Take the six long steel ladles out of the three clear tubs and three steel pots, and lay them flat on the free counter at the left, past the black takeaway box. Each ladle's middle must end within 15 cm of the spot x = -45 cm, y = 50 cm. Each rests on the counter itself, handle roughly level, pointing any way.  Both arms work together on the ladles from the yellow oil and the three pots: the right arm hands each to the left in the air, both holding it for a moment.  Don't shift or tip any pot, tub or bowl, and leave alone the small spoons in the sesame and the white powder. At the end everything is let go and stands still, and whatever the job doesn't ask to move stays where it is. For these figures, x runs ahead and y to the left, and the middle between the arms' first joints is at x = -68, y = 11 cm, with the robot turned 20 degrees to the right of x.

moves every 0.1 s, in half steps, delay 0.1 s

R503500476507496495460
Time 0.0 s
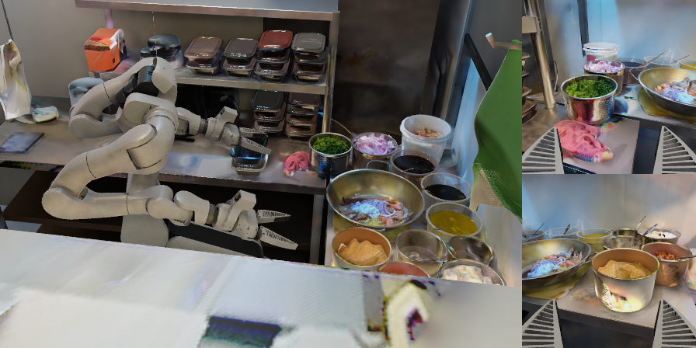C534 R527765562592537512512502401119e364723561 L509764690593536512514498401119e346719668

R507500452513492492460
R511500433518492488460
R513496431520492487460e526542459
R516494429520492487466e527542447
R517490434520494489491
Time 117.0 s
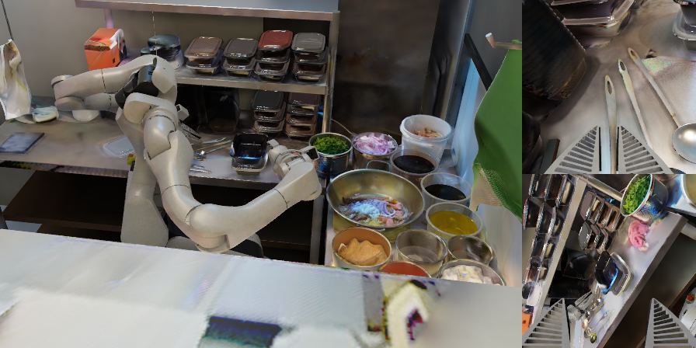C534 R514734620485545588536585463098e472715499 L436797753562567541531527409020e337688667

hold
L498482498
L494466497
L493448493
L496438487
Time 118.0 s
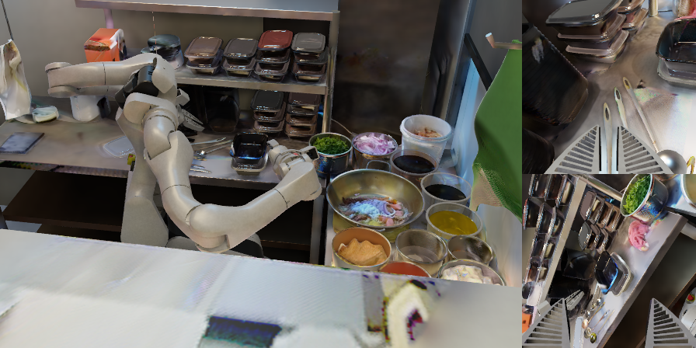C534 R514734620485545588536585463098e472715499 L440777746563567540531526409020e338673659

L498494498e502504486
hold
hold
hold
hold
hold
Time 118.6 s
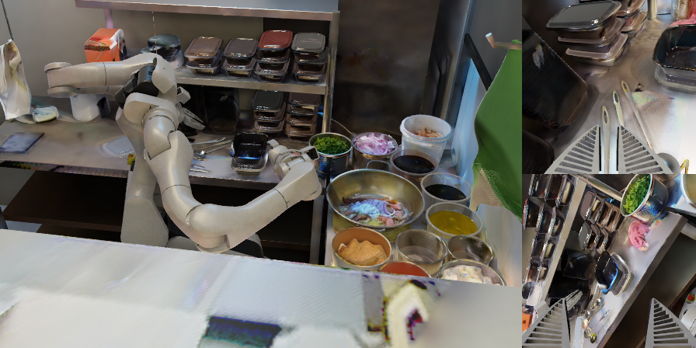C534 R514734620485545588536585463098e472715499 L440775746562567541532526409020e339672656

hold
hold
hold
hold
hold
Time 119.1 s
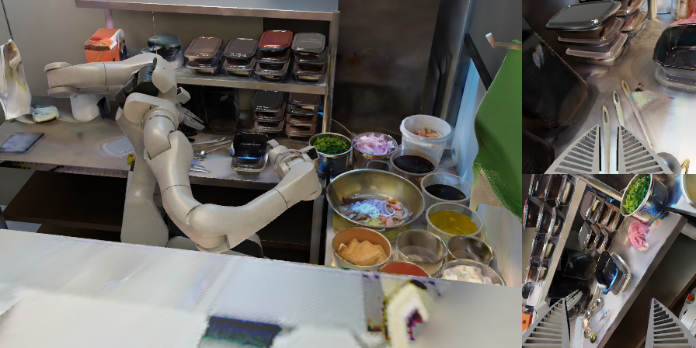C534 R514734620485545588536585463098e472715499 L440775746562567541532526409020e339672656

hold
hold
hold
hold
hold
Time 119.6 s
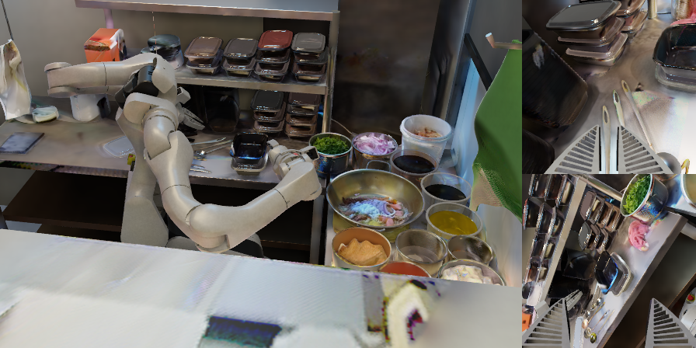C534 R514734620485545588536585463098e472715499 L440775746562567541532526409020e339672656

done
